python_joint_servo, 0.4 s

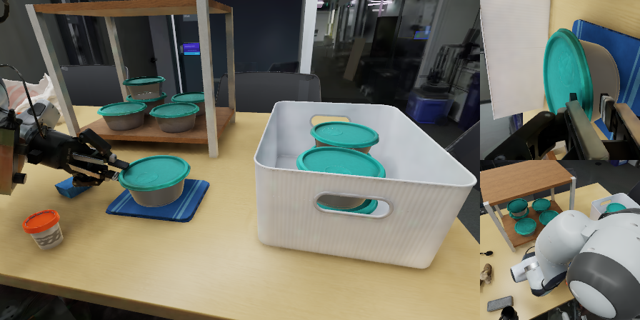R joints 30 17 23 -137 -69 98 65, 404 180 70, 55 -74 -40, -24 32 -92, 28. Camera 174 -316 338, 71 54 -46, 59 -80 -2
arm.servo_j([0.531, 0.293, 0.406, -2.397, -1.206, 1.712, 1.139])
arm.gripper.move(0.028)

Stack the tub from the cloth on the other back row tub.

arm.servo_j([0.529, 0.292, 0.407, -2.398, -1.206, 1.712, 1.139])
arm.gripper.move(0.000)
